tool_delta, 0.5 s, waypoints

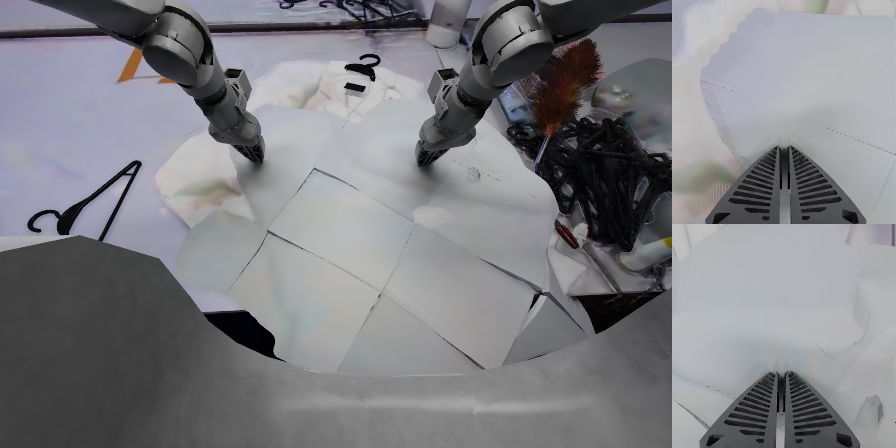R 214 506 476, -3 96 27, 98 -2 20, 7. L -208 522 509, 5 96 27, 99 -1 -16, 9. Base. Head 0 60. Camera 653, 0 86 51, 100 1 0

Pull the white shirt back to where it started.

R510486504502501500501 L499488502501499500501 B500500500 E500500
